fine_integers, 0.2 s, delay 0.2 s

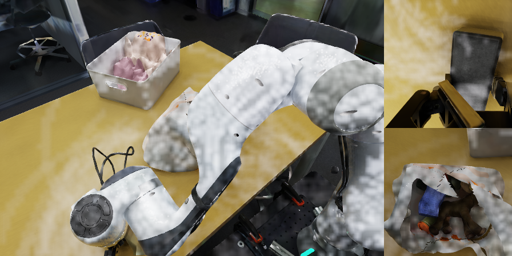R 335 516 25, 31 -4 -95, -81 52 -29, 54. Camera -21 495 746, 59 -38 -71, -55 -84 0
33522,51629,2502,-14016,25047,-2790,5419

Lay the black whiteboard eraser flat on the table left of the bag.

33758,51682,2608,-13962,25049,-2775,1445
